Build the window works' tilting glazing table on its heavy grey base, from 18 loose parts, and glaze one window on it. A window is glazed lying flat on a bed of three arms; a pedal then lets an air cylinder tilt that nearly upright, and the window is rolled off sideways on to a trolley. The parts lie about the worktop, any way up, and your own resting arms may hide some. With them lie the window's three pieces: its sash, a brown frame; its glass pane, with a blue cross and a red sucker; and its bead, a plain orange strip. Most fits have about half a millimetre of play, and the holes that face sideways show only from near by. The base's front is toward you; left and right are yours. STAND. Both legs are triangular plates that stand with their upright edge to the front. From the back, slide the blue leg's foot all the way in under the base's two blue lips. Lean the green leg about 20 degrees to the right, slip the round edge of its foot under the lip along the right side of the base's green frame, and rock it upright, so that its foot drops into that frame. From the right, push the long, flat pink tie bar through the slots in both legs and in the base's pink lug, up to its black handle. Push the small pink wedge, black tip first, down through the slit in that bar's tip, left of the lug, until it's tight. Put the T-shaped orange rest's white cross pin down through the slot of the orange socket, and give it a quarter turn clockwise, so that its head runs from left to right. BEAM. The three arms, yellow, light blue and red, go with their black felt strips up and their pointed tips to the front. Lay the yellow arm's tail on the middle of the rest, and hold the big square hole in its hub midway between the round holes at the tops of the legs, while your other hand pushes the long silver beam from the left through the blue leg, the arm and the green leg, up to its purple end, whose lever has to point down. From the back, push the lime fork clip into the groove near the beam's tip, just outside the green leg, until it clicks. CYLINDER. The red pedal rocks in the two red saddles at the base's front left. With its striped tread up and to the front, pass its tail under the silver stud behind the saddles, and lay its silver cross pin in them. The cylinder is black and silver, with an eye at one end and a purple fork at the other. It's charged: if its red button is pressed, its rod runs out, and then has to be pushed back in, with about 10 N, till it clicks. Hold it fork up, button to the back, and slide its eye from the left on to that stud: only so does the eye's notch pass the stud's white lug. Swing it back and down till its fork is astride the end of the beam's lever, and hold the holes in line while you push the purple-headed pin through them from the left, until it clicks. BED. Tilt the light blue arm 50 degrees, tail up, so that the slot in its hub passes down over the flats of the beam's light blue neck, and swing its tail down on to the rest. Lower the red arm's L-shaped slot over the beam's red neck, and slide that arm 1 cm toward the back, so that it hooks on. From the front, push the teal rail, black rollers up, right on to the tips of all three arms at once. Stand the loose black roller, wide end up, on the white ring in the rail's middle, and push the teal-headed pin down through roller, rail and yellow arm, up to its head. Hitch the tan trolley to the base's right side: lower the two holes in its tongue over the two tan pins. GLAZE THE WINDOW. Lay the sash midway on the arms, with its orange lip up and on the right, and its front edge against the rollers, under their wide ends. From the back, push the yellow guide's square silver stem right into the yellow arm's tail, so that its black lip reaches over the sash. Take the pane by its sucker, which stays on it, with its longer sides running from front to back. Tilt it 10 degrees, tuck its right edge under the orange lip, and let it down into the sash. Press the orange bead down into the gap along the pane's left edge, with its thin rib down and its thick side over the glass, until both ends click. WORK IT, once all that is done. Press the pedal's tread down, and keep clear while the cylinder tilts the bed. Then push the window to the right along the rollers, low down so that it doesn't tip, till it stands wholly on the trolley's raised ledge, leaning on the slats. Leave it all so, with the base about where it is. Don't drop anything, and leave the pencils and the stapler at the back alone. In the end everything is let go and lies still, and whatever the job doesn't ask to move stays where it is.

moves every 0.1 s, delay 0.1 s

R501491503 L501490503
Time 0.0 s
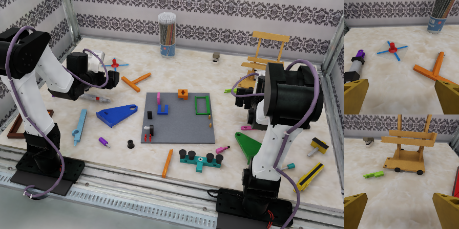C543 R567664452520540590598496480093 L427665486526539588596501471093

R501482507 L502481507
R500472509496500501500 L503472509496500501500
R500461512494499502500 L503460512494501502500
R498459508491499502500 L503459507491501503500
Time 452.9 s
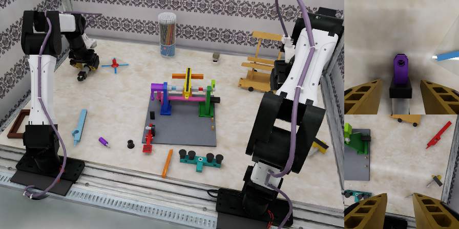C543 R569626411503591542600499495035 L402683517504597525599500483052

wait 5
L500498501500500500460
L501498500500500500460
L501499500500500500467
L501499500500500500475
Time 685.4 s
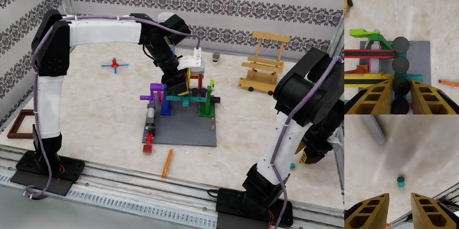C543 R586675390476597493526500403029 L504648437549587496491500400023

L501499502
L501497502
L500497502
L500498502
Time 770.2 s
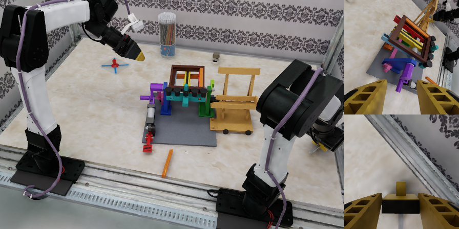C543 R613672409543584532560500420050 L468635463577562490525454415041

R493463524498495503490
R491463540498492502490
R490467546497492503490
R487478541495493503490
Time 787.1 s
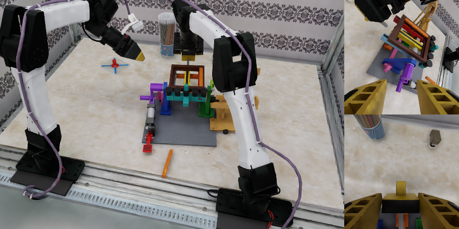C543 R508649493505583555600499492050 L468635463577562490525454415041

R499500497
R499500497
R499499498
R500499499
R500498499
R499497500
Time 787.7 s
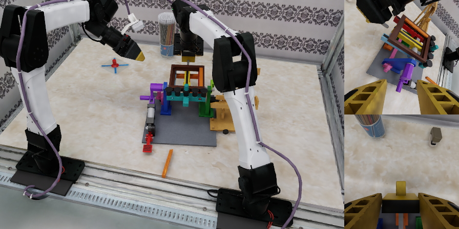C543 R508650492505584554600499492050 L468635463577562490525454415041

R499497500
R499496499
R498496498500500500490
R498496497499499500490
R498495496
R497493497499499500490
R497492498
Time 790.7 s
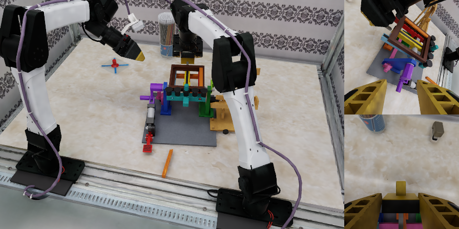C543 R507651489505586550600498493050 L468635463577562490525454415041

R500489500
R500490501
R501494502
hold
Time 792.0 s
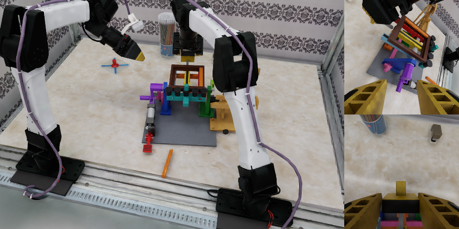C543 R507647489504585552600499493050 L468635463577562490525454415041

R500502500
R501502499
R501503497
R500502497
R500499496
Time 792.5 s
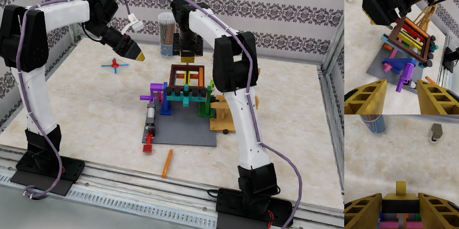C543 R507649489505586551600499493050 L468635463577562490525454415041

R500495496
R499495495
R499492495
R499490495
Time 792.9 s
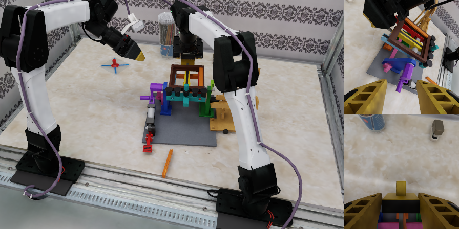C543 R507651489505586551600499493050 L468635463577562490525454415041

R499490495
R499490495
R499490495
R499490495
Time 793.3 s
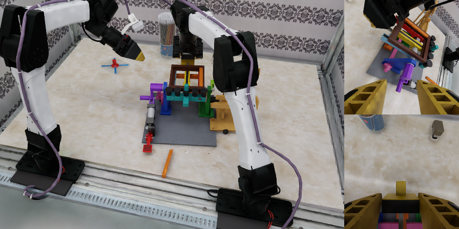C543 R507650489505585552600499493050 L468635463577562490525454415041

R500491495
R500495495
R501500496
R501505497
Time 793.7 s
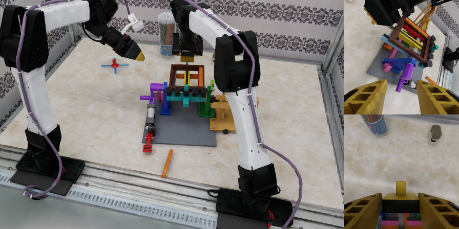C543 R507647488504584554600500493050 L468635463577562490525454415041

R501505497
R501505497
R501504498
R501503499
R501502499
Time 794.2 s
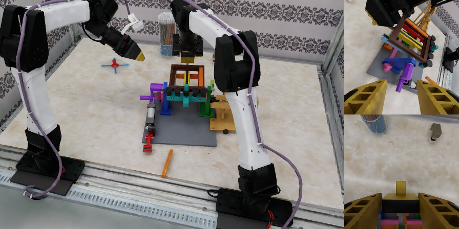C543 R507648488505585553600499493050 L468635463577562490525454415041

hold
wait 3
R500501497
R499501494
R499501491
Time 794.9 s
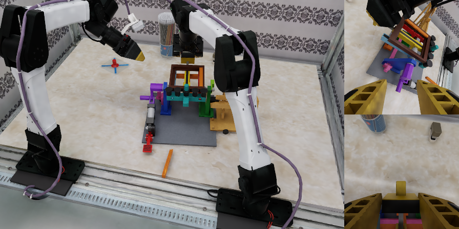C543 R507648487505585552600499493050 L468635463577562490525454415041

R498499489
R497499491
R497499493
R498499496
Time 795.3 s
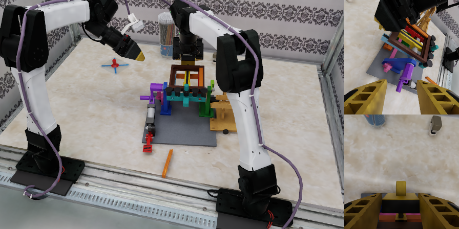C543 R507648483505586551600498493050 L468635463577562490525454415041

R498499495
R498499495
R498499496
R498499498
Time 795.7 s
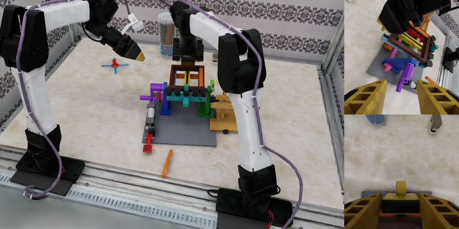C543 R507648481505586551600499493050 L468635463577562490525454415041

R498499500
R498499501
R498499501
R498499501
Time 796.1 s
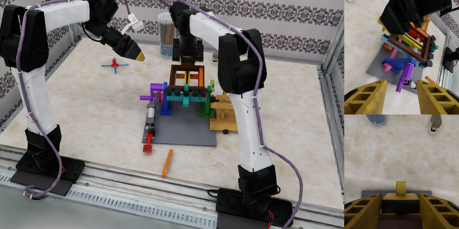C543 R507648480505586551600499493050 L468635463577562490525454415041

R499499501
R499499502
R499499502
R499499503
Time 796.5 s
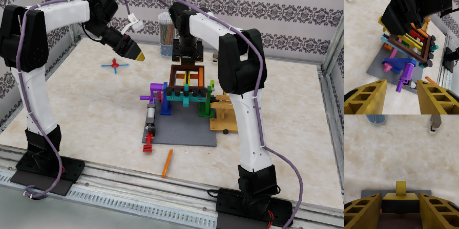C543 R507648480505586551600498493050 L468635463577562490525454415041

R499499502
R499499502
R499500502
R499500502
R499500499
R499500495
R499500491
R498500489
R499501488
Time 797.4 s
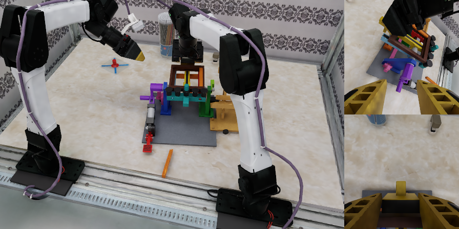C543 R506648478504585553600499493050 L468635463577562490525454415041

R499502489498499500490
R499504488497499500490
R499505489495499499490
R500506489495499499490
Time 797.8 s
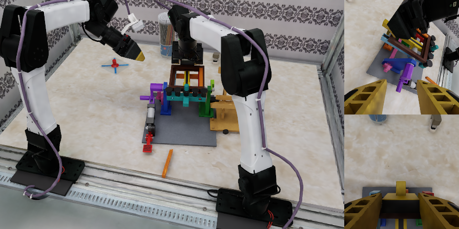C543 R506648476504585553600499493050 L468635463577562490525454415041

R500507489494499499490
R501505491495499499490
R502504494496500499490
R502503496497500500490
R502501497498500500490
R502501497
R502501497
R502501497
R502501497
R502501497
R502502497
R502502497
R502501497
R501501497
R501501497
R501501497
R500501498
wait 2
R499502496498499500490
R498504493497499499490
R498506490496499499490
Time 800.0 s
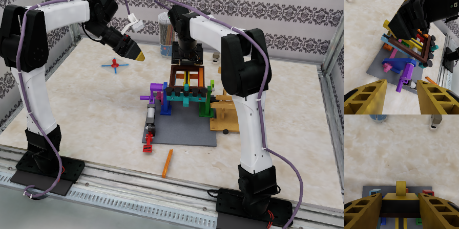C543 R506648476504585552600499493050 L468635463577562490525454415041

R499507488495499499490
R500508487494499499490
R499509485493498498490
R501508488494499498490
R502507491495499499490
R502505493497500499490
R502504496
R502503498499500499490
R502501500
R501500502501500499490
R501500502
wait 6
R500501500500500500515
R500501500500500501515
R500501500500500501514
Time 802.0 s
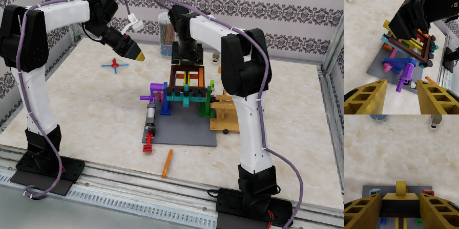C543 R506648476504585552600499493063 L468635463577562490525454415041

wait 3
R498495496
R497489493
R498485490
R499481488500500500500
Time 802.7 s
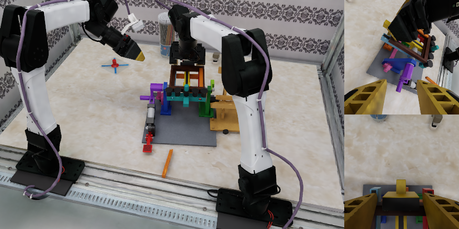C543 R506647475504586551600500494064 L468635463577562490525454415041

R498480489
R497480491
R496481495
R496480497
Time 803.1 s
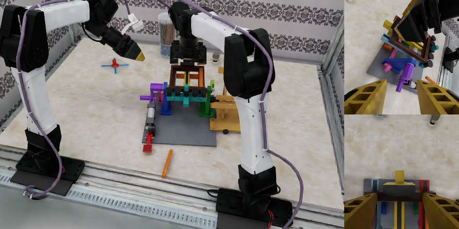C543 R507645471504587549600498495064 L468635463577562490525454415041

R496481500504501501500
R496481502505501501500
R497482504505501501500
R497484504504502501500
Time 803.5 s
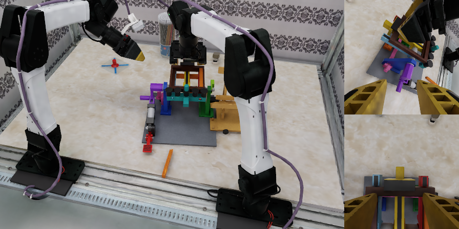C543 R506644470504587549600498495064 L468635463577562490525454415041

R497485504504502501500
R497484505505502501500
R498488505504501501500
R500492503503501500500
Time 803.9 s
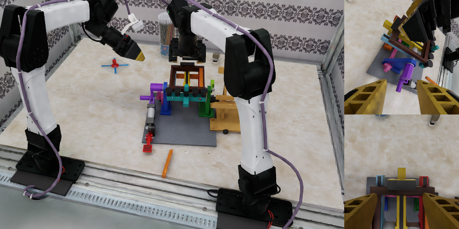C543 R505642470503587550600500495064 L468635463577562490525454415041

R501494503
R502496502
R501497502
R501498501
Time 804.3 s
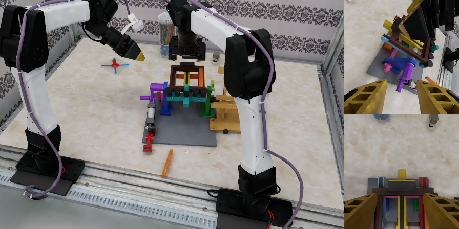C543 R506640470504586551600499494064 L468635463577562490525454415041

hold
hold
hold
R497491497501501500481 L498506509502498501500
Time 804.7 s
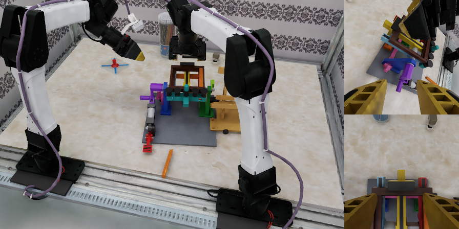C543 R506640470504586551600499494064 L468635463577562490525454415041

R495483494501501499481 L495511518503496502500
R491479482502503498490 L491518530506494503500
R491481471503505497500 L488525542509491504500
R493487464502507495500 L487528547510490505500
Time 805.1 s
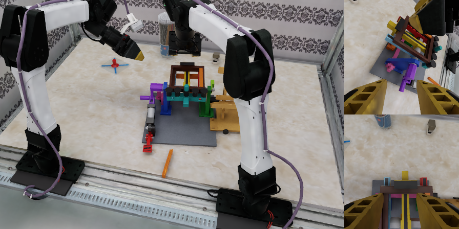C543 R502632468504583556600500493045 L466637468577564494529457414041

R498495461503509494500 L485529548510489505500
R503504460503511493500 L484529549511489505500
R505510459503513493500 L482529550511488505500
R507509471503511494500 L487524540509491505500
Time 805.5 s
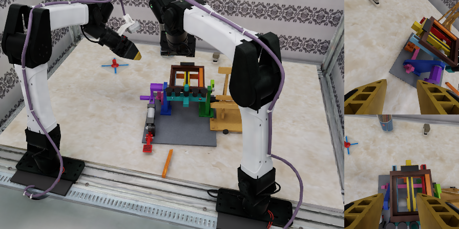C543 R498627455510578562599498487045 L462644480574567507539466414041

R507510471505510495500 L485523539509491505500
R509513468506509495500 L483524540509490505500
R506514462508509495500 L478527545510488505500
R502508476508507497500 L482523536508490504500
